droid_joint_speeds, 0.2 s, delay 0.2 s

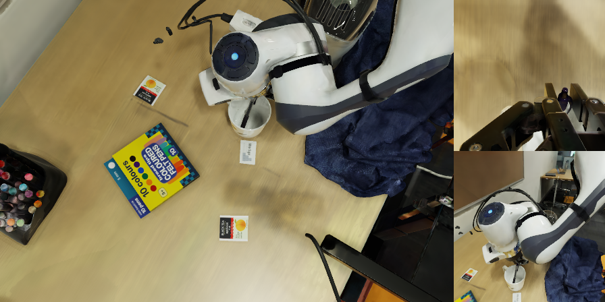R joints -7 50 20 -91 -45 127 -52, 664 52 104, -1 -34 -94, -100 2 0, 21. Camera 538 436 980, 13 -24 -96, -88 -47 0

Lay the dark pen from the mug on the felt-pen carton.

[0.01, 0.00, -0.01, 0.01, 0.00, -0.01, 0.00, 1.00]
